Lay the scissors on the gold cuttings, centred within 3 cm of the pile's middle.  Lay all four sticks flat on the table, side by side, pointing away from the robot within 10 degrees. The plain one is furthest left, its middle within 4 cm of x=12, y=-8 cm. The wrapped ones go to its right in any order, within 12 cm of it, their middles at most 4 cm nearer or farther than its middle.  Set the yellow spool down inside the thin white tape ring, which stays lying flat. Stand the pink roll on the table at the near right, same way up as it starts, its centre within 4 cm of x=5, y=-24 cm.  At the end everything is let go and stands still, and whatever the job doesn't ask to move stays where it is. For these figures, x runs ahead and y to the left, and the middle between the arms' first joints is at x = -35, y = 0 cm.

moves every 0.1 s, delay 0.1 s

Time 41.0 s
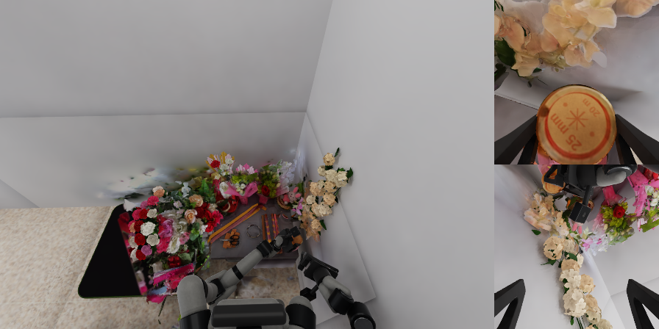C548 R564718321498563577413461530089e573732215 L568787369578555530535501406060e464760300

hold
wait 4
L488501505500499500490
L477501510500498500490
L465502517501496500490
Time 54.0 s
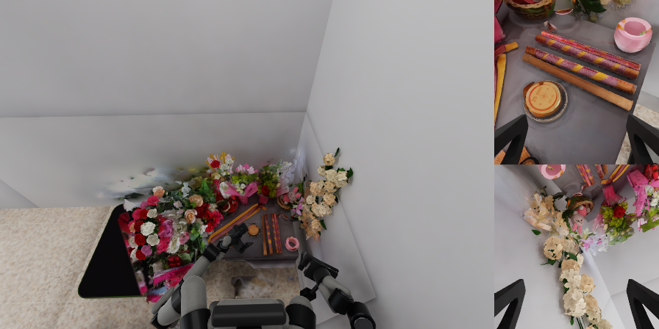C548 R564718321498563577413461530089e573732215 L502776369572555542550502413083e419756278

hold
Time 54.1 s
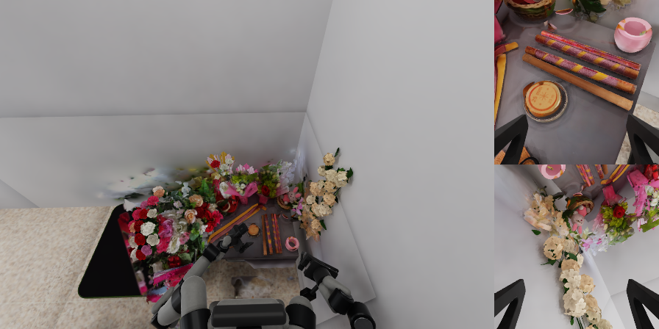C548 R564718321498563577413461530089e573732215 L502776369572555542550502413083e419756278

done
